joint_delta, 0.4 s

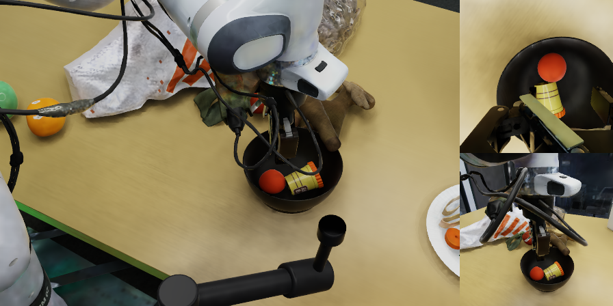R joints -28 -10 -2 -142 0 133 21, 401 -229 118, 2 0 -100, 78 62 1, 58. Camera -214 -512 863, 56 34 -75, 52 -86 0

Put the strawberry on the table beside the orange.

R508567494478484581425499
